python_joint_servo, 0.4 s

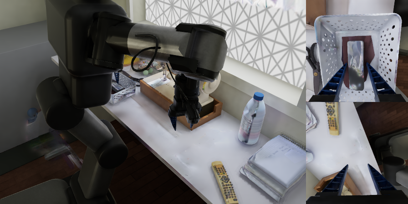R joints -76 -83 96 -129 109 -60 -94, 251 -254 143, 0 -1 -100, -96 26 -1, 61. L joints -6 86 -50 -115 -109 -35 -43, 184 331 43, 7 -26 -96, -97 -23 0, 59. Camera -269 -942 863, 40 71 -58, 87 -49 0
right.servo_j([-1.321, -1.445, 1.677, -2.247, 1.910, -1.049, -1.643])
right.gripper.move(0.061)
left.servo_j([-0.101, 1.494, -0.871, -2.008, -1.902, -0.614, -0.756])
left.gripper.move(0.059)

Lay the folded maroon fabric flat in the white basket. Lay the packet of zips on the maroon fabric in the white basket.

right.gripper.move(0.062)
left.servo_j([-0.084, 1.597, -0.848, -2.072, -1.825, -0.586, -0.737])
left.gripper.move(0.060)
